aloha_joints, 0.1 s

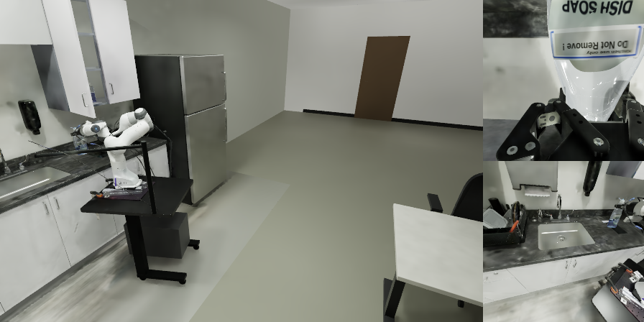R joints 48 -68 -81 -147 -152 142 91, 526 -275 275, 88 -40 -27, 42 91 0, 63. Camera -1179 1818 972, 10 -91 -39, -99 -11 0
[0.839, -1.189, -1.408, -2.568, -2.654, 2.482, 1.594, 0.72]

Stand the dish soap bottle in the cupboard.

[0.631, -1.260, -1.365, -2.574, -2.670, 2.579, 1.537, 0.33]
